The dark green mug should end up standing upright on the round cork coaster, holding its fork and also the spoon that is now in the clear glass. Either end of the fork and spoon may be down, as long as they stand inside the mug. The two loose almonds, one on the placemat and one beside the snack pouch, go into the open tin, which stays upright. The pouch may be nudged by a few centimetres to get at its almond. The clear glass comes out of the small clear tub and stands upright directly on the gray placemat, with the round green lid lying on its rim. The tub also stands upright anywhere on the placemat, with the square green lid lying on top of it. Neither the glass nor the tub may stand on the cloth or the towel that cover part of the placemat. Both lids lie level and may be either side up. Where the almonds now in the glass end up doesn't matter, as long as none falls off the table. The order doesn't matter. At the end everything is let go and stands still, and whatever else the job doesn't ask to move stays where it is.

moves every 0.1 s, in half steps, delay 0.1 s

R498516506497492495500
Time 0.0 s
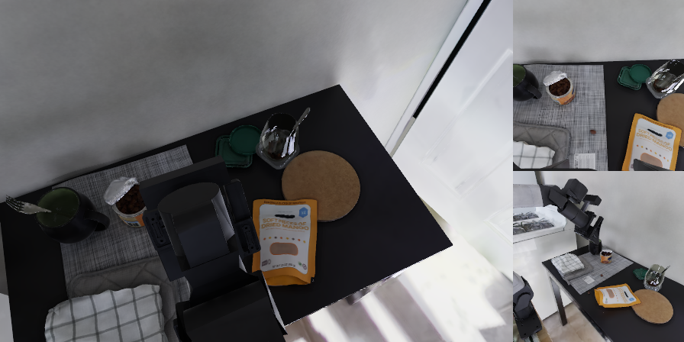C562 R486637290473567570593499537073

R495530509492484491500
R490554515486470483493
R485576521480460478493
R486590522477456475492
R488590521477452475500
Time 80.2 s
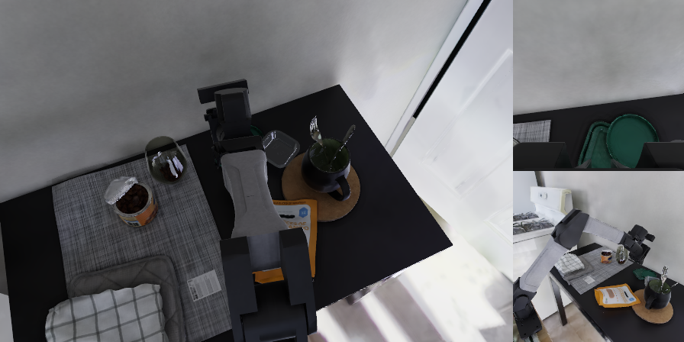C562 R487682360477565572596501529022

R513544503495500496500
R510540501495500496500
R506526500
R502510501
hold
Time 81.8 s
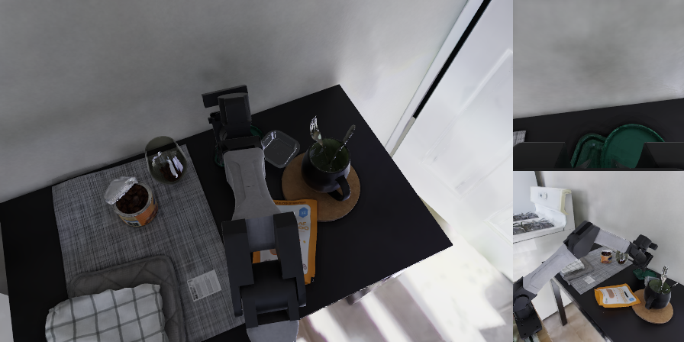C562 R487697369478567571596500529022

R493508505
R494510500
R494510498
R495510496
R495508496
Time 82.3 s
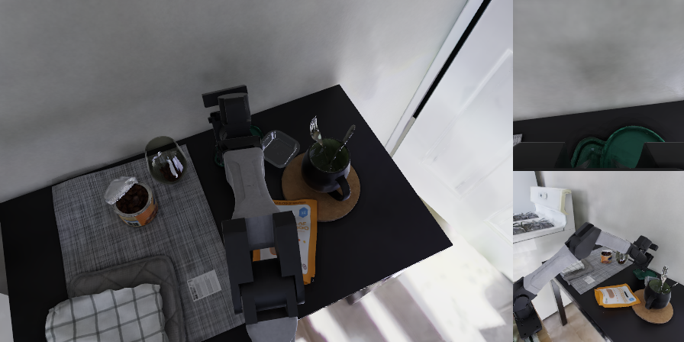C562 R487697370478566572596500529022

R494510495
R495508496497502497495
R498508496498502499495
R500508497498502499495
R498508496497500500495
R498508496498500499495
R498508496498500499495
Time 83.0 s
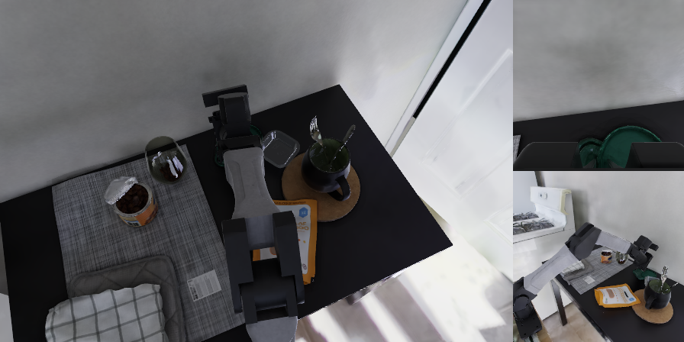C562 R487697370478566572596500529006

R498508496497500500495
R498506496497500500495
R498506496
R498504496
R498504496
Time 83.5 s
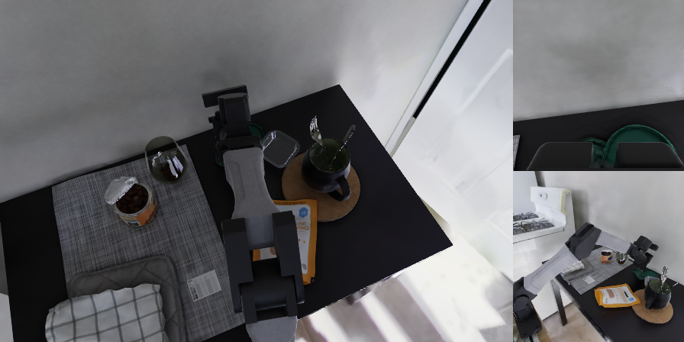C562 R487697370479566572596500529000

R498492499500500500500
R499478502503500500500
R495452506507500501500
R492426509512500502500
R485404506513500503500
R476384503516500503500
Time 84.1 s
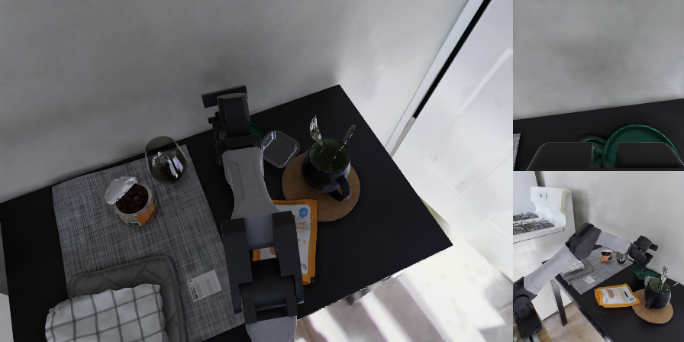C562 R487697369479568571596499529000

R478384508517500504500
R484386516522500505500
R494390519522500505500
R502396520520502504500
R503400518520502504500
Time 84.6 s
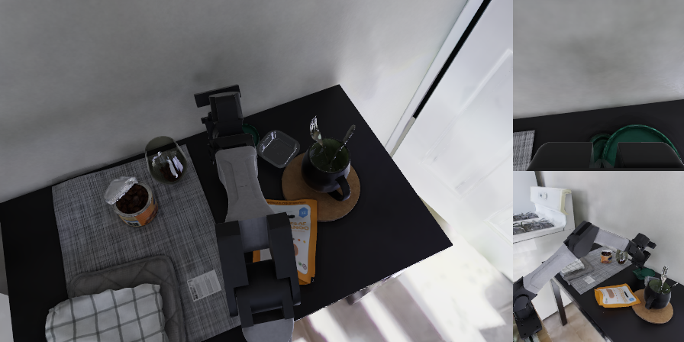C562 R484695368479568570595500530000

R503400518519502506500
R501406517517502504500
R502426513513502503500
R502458507509500502500
R502486504
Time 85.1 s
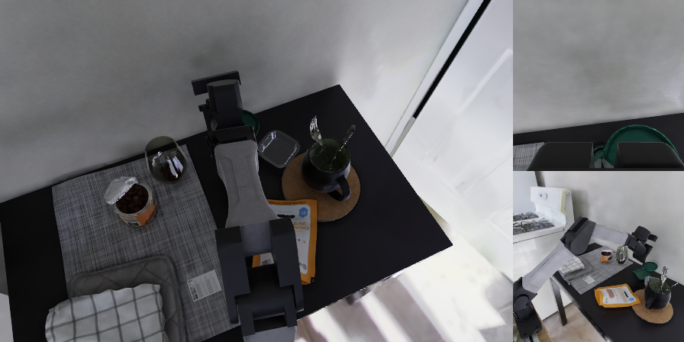C562 R484682370478561576596499529000

R501506498
R500512497
R500512497
R500510497
R500510497
R500510497
R500510497
R500510497
R500510497
R500510497
R493496489
R487482478497496500500
R479460466494494500500
R471430460499492502500
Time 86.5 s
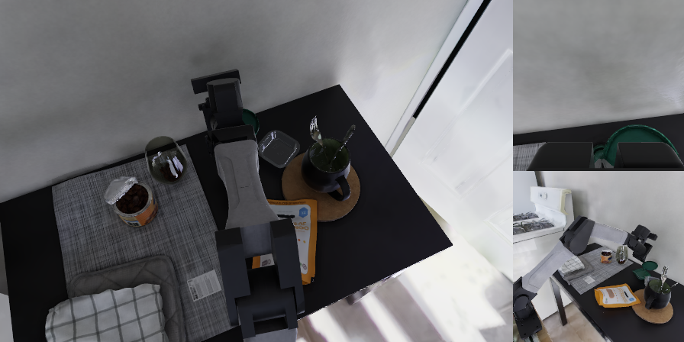C562 R484684368478564574596499529000

R459398462505490504500
R451384461507488504500
R451390459506486505500
R454402458505486504500
R455412457502486504500
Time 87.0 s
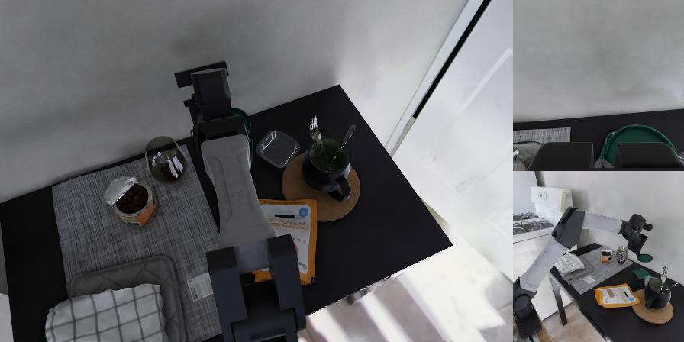C562 R478669359474567570594500534000

R455414457502486504500
R447408460505486507500
R439398464509484508500
R428398468511482509500
R418406467508482509500
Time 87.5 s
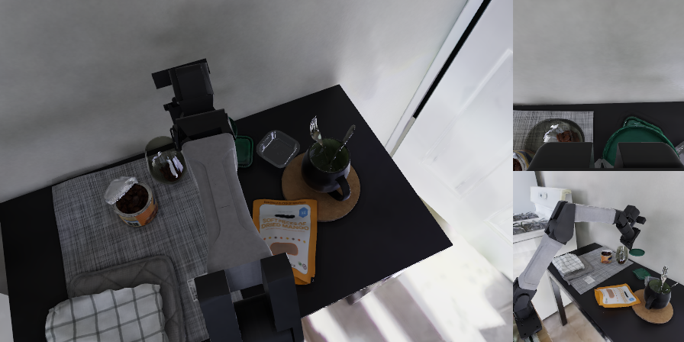C562 R472663349471572563592502540000

R413434473508480509500
R409460478505480510500
R411488482502482510500
R413504489501484508500
R421526494499486507500
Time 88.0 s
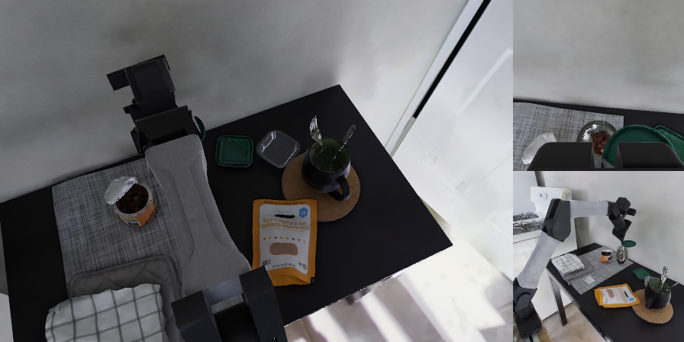C562 R457656343462571560586504551000

R429542497495486506500
R440550499493488505500
R456550502495492503500
R468542504497494503500
R473534504499496504500
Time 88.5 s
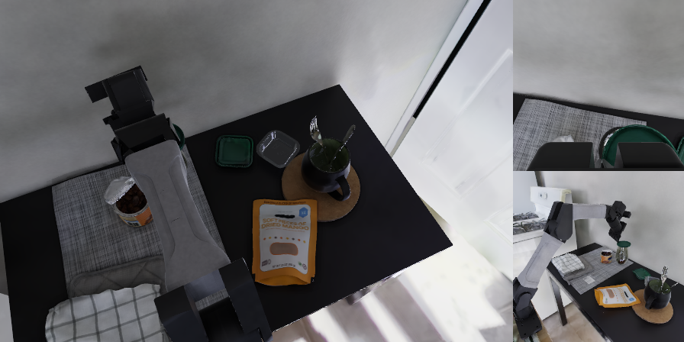C562 R447661342457570556583506556000

R479542500
R482552493493496502500
R482550490492496501500
R482548490492496501500
R482546493494496500500
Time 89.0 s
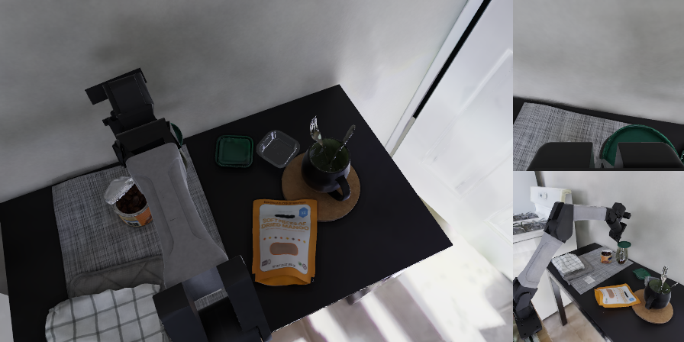C562 R446663343456569557582506556000

R484552491493496499500
R488548490492496501500
R486540491493496499500
R485536493494496500500
R487534494494496500500
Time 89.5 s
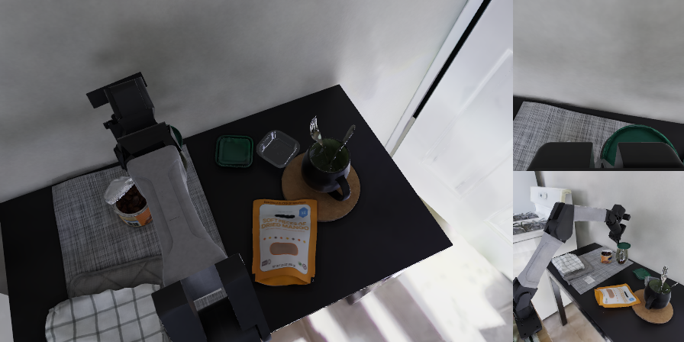C562 R446665343456569557582506557000

R487534494494496500500
R488534492493496499500
R488532492493498499513
R491526495494498500513
R495516496497500500511
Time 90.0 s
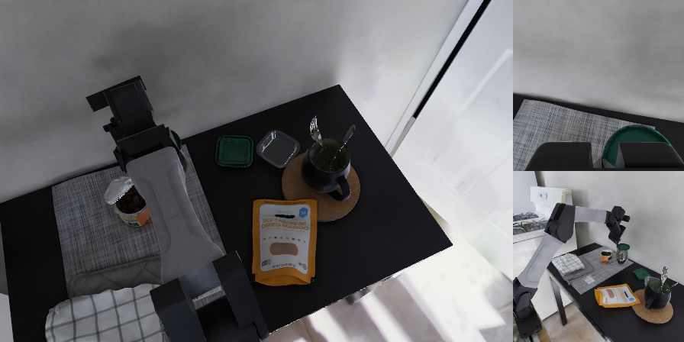C562 R444669342455571555581507558016

hold
hold
hold
hold
hold
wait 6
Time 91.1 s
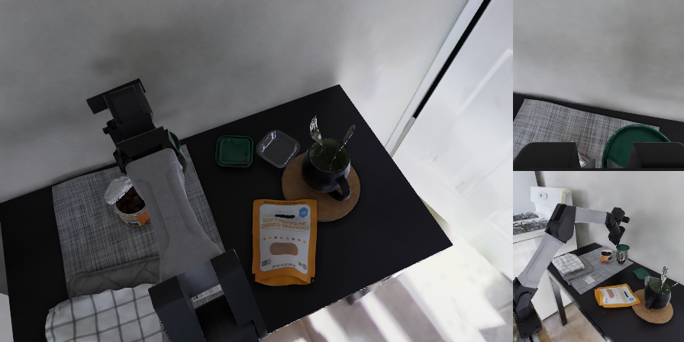C562 R444669342454570555581508558013

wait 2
R503482500503500500500
R503464500506500502500
R503428500512500505500
R503394500516500509500
R524380499520510507500
R546368502527520505500
R566378503528532500500
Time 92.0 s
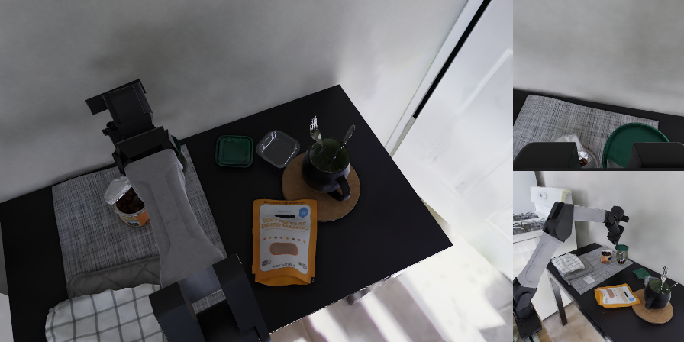C562 R446665338456571555583507556013

R576396506528540498500
R582428514525546495505
R588454522524550494505
R591470535522554492505
R596474542522558492500
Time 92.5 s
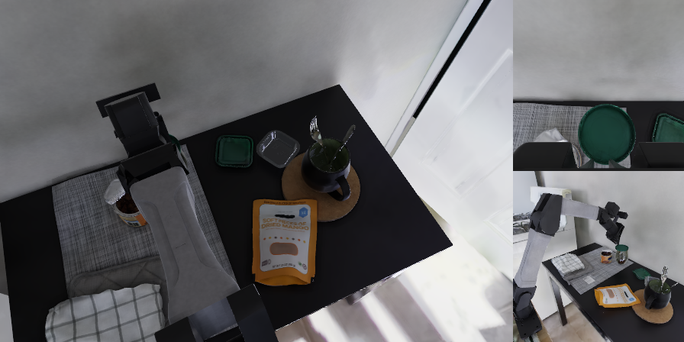C562 R458663337476568569593497536017

R592470552525558492500
R591472556525558492500
R586482560523556491500
R586502560519556490500
R583522560516556487506
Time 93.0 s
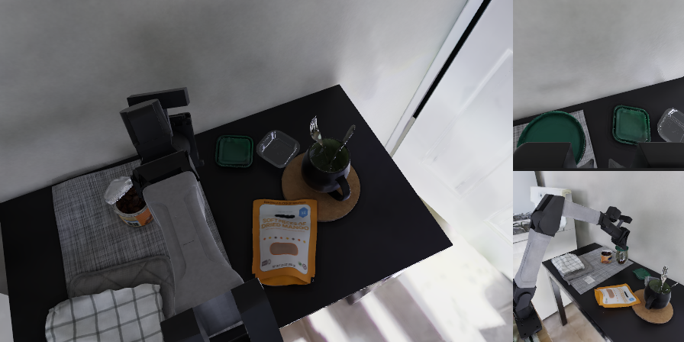C562 R473666343504562578599488504017

R580526563517556489506
R578510569522554490500
R576490575526554494500
R576482577529554493500
R573484572528552492500
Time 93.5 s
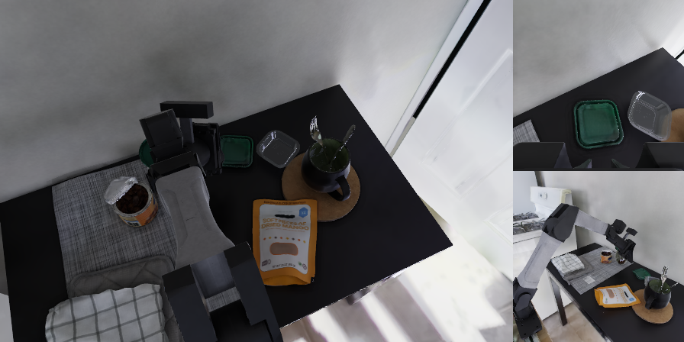C562 R486679350534559573594477474022

R556480555522540495500
R550482550522536495505
R542476549521532497505
R541474551521530497500
R539476546520526498500
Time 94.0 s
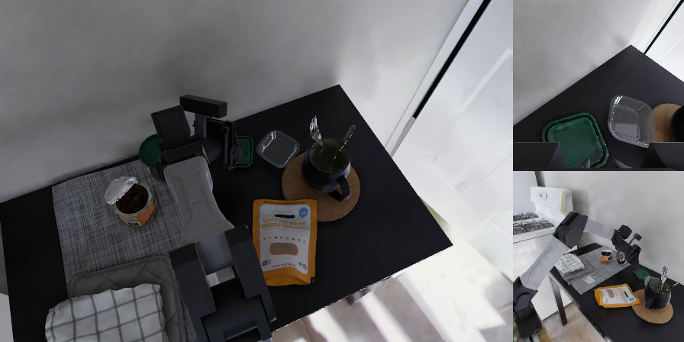C562 R493684355552553567585473455026

R536476541520524498500
R530474539518520500500
R527472539518518500500
R526472538518518500500
R526472538517516499500
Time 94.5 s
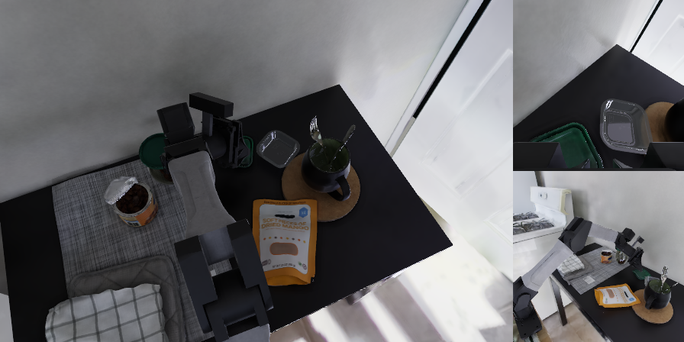C562 R497687357560550563580472447026

R527474536516516500500
R524474533516514500500
R519470530517510501500
R515468529516508503500
R512466526514506502500
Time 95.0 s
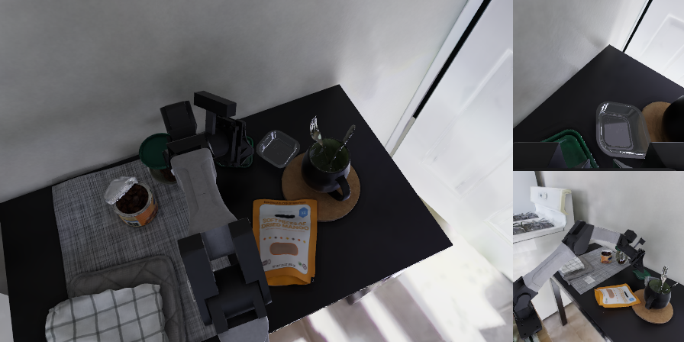C562 R499688359563548561577471443026

R512468526513506503500
R512468526513506503500
R510472522512504502500
R510482513507504501500
R502492507
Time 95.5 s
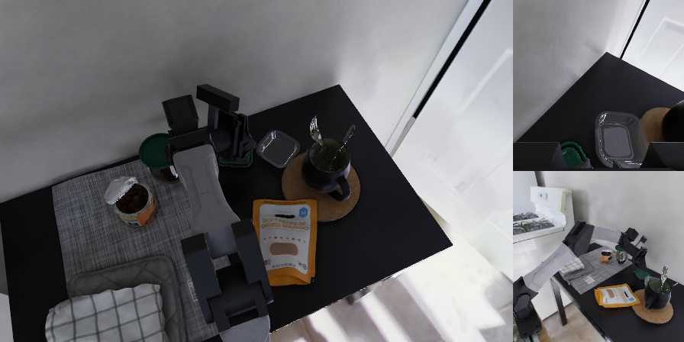C562 R501684362565546561575475439026

R496496505
hold
R497504497
R498504499
hold
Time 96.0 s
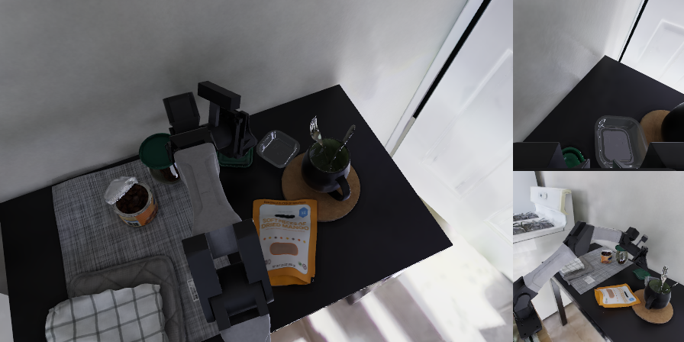C562 R501683362565545561575476438026

hold
hold
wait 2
R507506511502496501500
R516514521502494501500
R531526529497492500500
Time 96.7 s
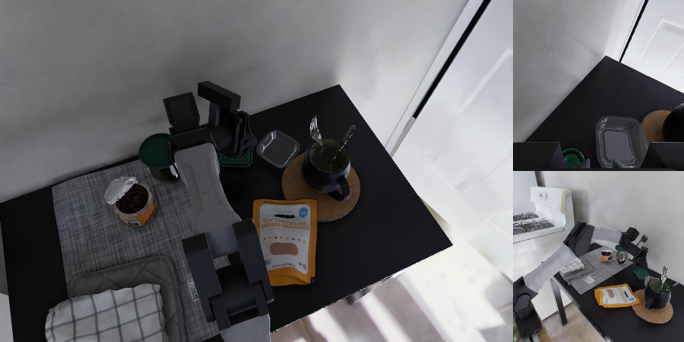C562 R501683364564544563575478438026

R542542525491490498500
R542546525490490497500
R527532518488490498500
R512528510491490498500
R501522511494490500500
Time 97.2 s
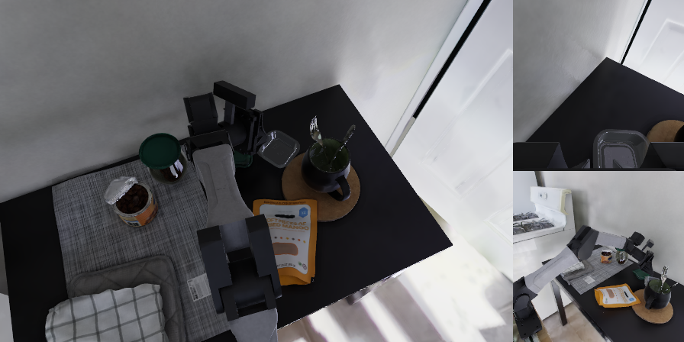C562 R508689368564544563576477440026

R499520510497492500500
R504524508496492499500
R505524507496494499500
R507526504494494500500
R507526504494496500500
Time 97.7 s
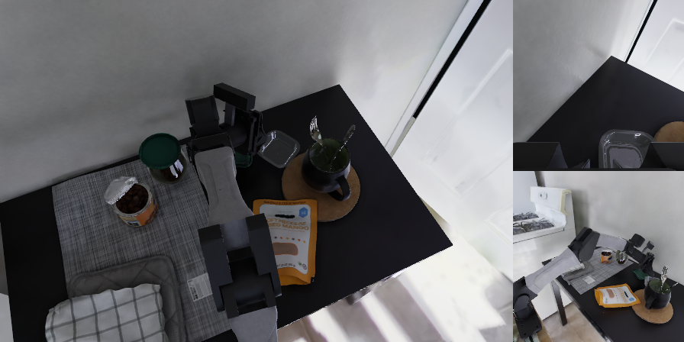C562 R507692370562544564577477441026

R506522502
R506516502
R503506503
R503502503
R503502503
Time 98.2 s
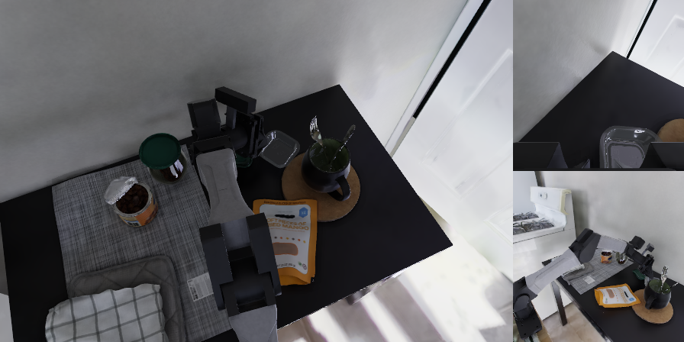C562 R508694369562545564577476441026

R503502503
R503502503
R503502503500496500495
R503502500500498500495
R501506493496498499495
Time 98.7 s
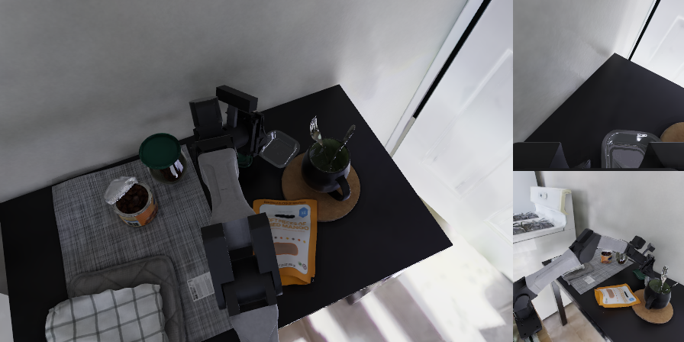C562 R508694371561544566579477442018

R501506490496500499495
R501502493497500500495
R500498497500500500495
R500496497500500500495
R500490500502500501495
